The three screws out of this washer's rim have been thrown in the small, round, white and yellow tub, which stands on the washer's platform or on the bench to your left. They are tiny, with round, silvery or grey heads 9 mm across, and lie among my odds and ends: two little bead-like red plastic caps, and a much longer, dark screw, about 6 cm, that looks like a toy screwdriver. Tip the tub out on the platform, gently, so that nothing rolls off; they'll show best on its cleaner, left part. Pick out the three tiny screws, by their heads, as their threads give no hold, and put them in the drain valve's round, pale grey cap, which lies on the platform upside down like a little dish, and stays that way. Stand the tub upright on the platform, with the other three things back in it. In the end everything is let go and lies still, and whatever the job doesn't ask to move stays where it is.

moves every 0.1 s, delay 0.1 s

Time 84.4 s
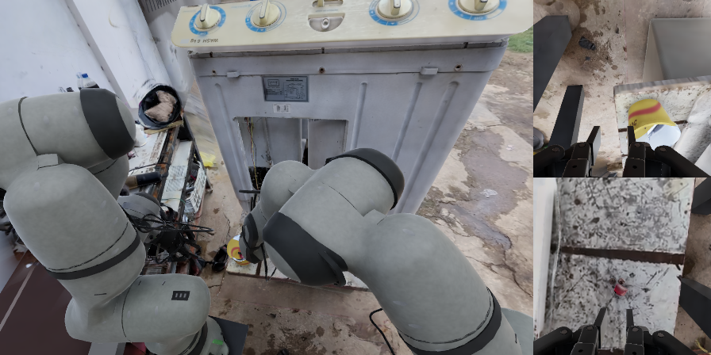C545 R485731373501600500488500401024e514574308 L411705364551586499522488597032e417544326

R503507498
R504506499
R504505500500499501500
R504505500
R502504499
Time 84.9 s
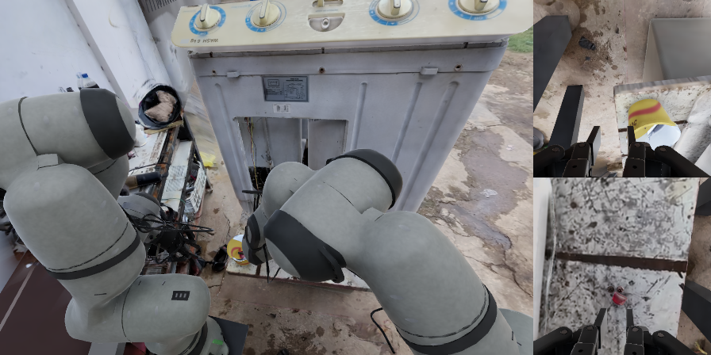C545 R487734372501600500489500401024e514576310 L411705364551586499522488597032e417544326

R500502499
hold
hold
hold
hold
hold
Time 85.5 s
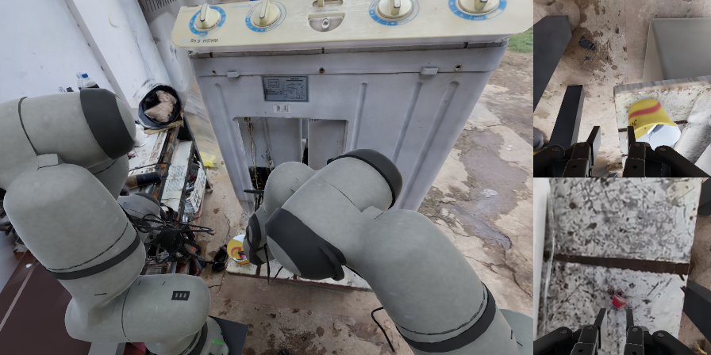C545 R487735372500600500489500401024e514576310 L411705364551586499522488597032e417544326

R503503499500508500500
R506506499500515500500
R505506499500510499500
R501506500
R498506501
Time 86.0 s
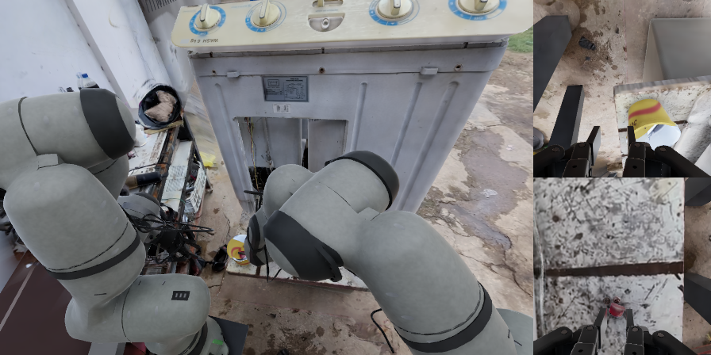C545 R489737371500600500476500403024e513577310 L411705364551586499522488597032e417544326

R500508502
R501508501
R500506501
R499506501
R499504501500500501476
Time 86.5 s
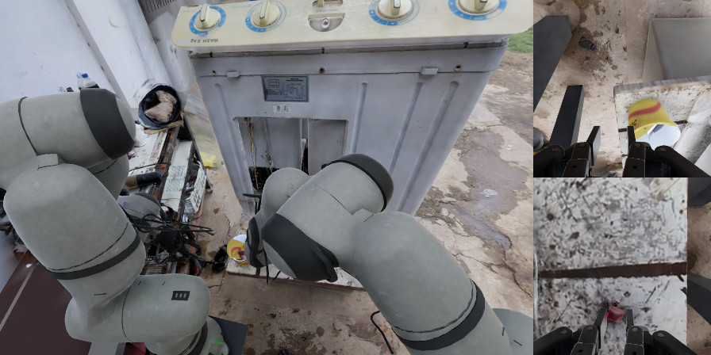C545 R489740371501600500475500403024e512580311 L411705364551586499522488597032e417544326

R499503501500500500476
R500501501500500500479
R500501500500499500486
R500501501500500500486
R500501501500500500486
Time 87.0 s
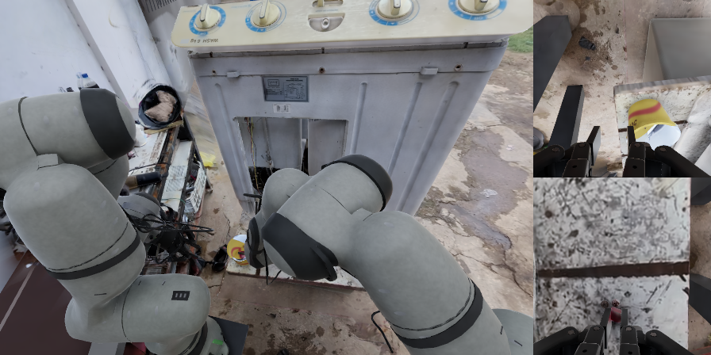C545 R489741372500600500476500403014e513580311 L411705364551586499522488597032e417544326

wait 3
R495486501500495500490
R491472501500491500490
R486459501500487500490
R486459500499484499490
R484464501500484499490
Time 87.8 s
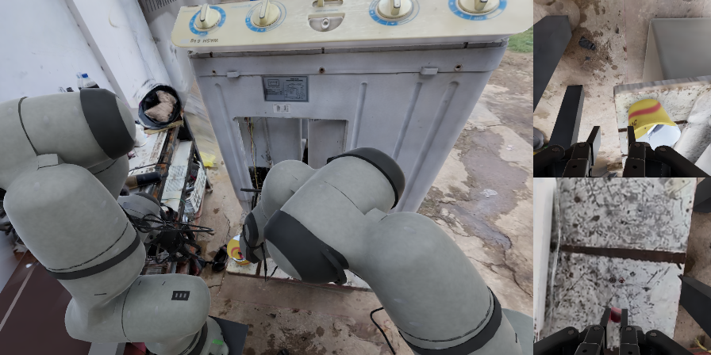C545 R483729373500600501492500400014e514573308 L411705364551586499522488597032e417544326

R483465503500484499490
R477472504500483500490
R473481504499483500490
R468493505499484500490
R467499505500486499490
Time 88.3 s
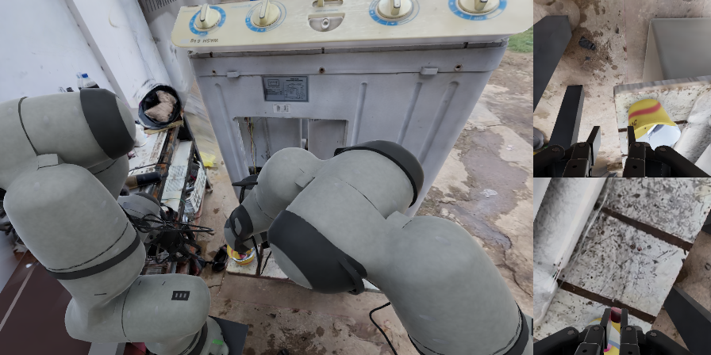C545 R471715375500600500523500403014e516568303 L411705364551586499522488597032e417544326

R476501505500490500490
R475501505500490500490
R471499506500486500490
R475499504499490499490
R482511503499494499490
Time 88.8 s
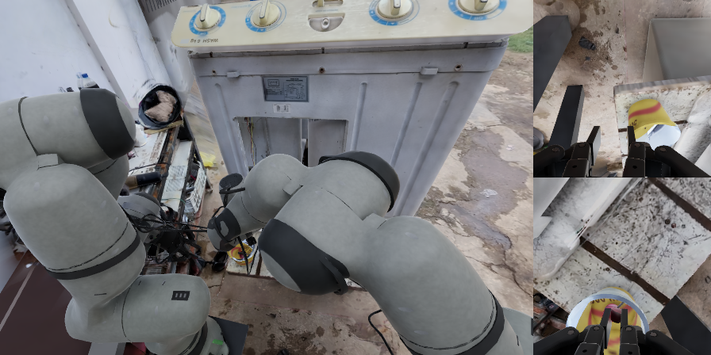C545 R456716378500600501545501411014e512574306 L411705364551586499522488597032e417544326

R487520504500493500490
R488517503500495501490
R495514502
R500511501
R499516500
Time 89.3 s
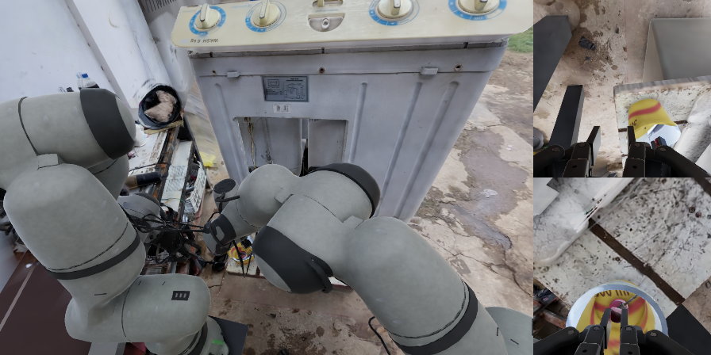C545 R451723379500600500552500414014e508581308 L411705364551586499522488597032e417544326

R498515500
R498508500
R499505501
R499506500
R499507500
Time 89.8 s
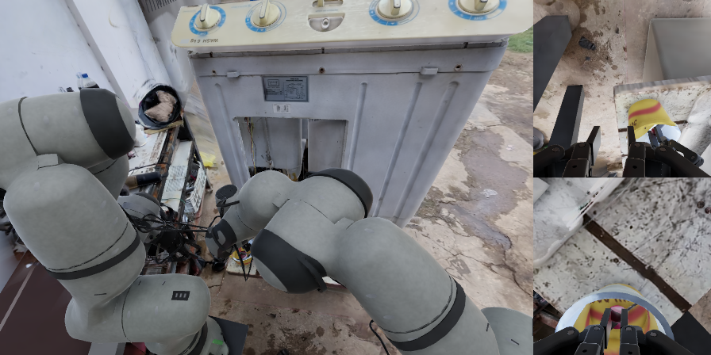C545 R451730379500600500552500414014e507586310 L411705364551586499522488597032e417544326

R499505500
R499503501
R499503501
R499502500500500500514
R499500500500500500507
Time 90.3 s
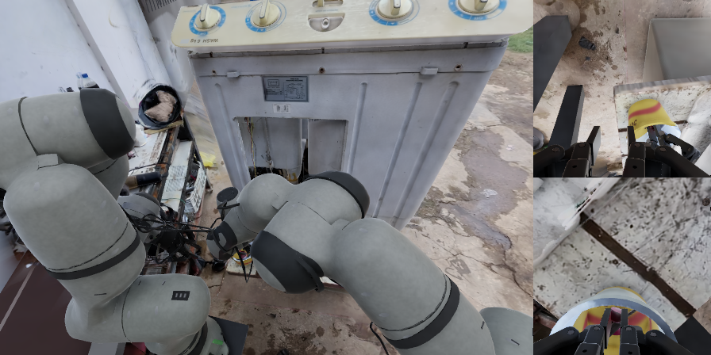C545 R451733379500600500552500414014e506588311 L411705364551586499522488597032e417544326

R499499500500500500507
R500498500500500500506
hold
hold
hold
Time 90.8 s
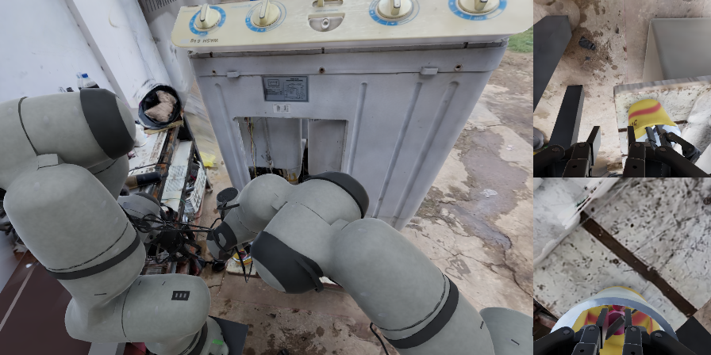C545 R450733379500600500552500414021e507587311 L411705364551586499522488597032e417544326

R500480500
R500462500
R505455498500495500500
R510463497500490500500
R523484496501488500500
R532494495500487500500
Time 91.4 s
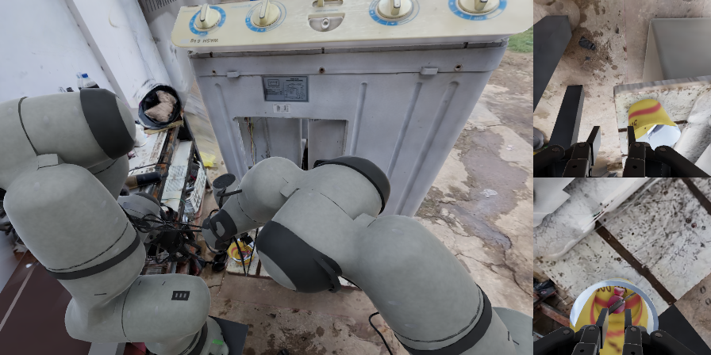C545 R453716378500600500560500420021e511576307 L411705364551586499522488597032e417544326

R531499495500488500500
R529498496500488501500
R529498495501487501500
R531500494501489501500
R530506495500488500500
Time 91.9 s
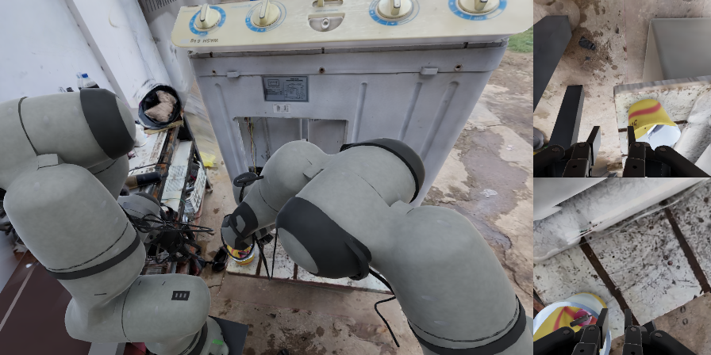C545 R470715376500600500577500436021e519568308 L411705364551586499522488597032e417544326

R528511495500485500500
R522511497500488501500
R520517497501489501500
R516521497500488500500
R516525497500489500500
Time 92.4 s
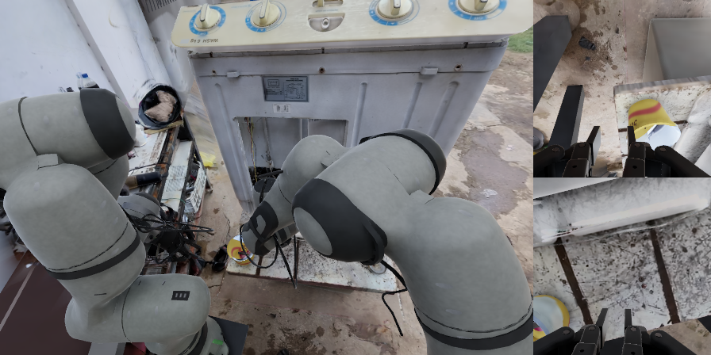C545 R483721373501600500590499456021e525567311 L411705364551586499522488597032e417544326

R509515500500494501500
R506509500501495501500
R505509499501493501500
R508513498500494501500
R507512500500496501500
